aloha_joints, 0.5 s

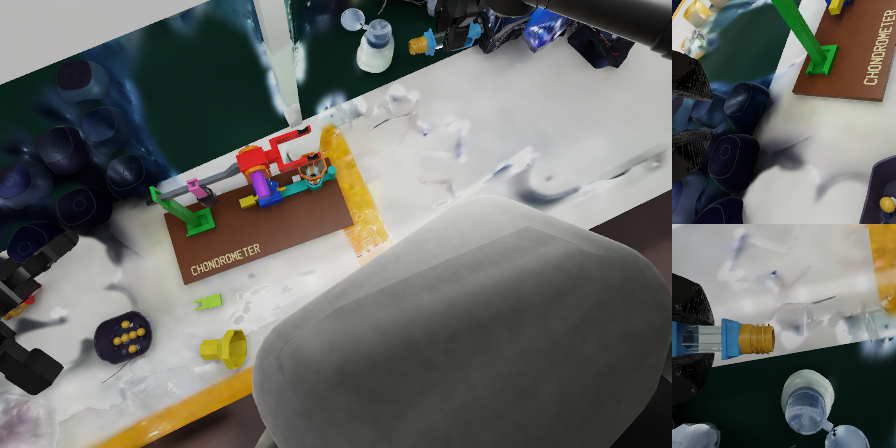R joints -81 -47 89 -83 0 41 77, 535 -316 157, 0 -2 -100, 100 -8 0, 24. L joints 51 71 44 -111 -67 -44 -15, 399 404 170, 54 -30 -79, -11 90 -42, 26. Camera 145 34 873, 19 -7 -98, -34 -94 0
[0.896, 1.234, 0.767, -1.936, -1.172, -0.761, -0.259, 0.28, -1.412, -0.814, 1.557, -1.442, -0.004, 0.713, 1.343, 0.26]

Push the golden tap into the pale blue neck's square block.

[1.069, 1.279, 0.799, -1.962, -1.671, -0.717, -0.125, 0.29, -1.412, -0.814, 1.557, -1.442, -0.004, 0.713, 1.343, 0.00]
